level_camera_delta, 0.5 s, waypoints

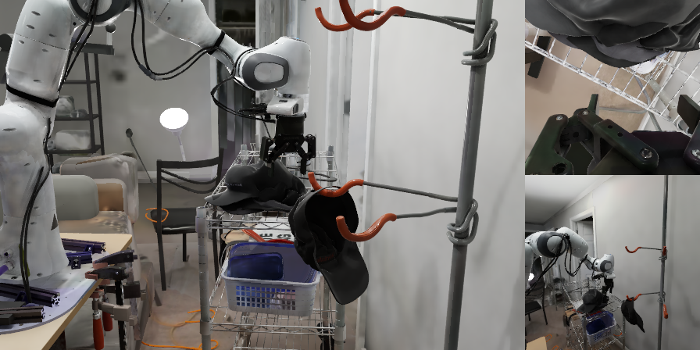R 65 310 1286, -4 100 4, 92 2 39, 88. Camera 417, 0 23 97, 100 0 0

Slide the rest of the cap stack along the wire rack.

R506588507497503496499
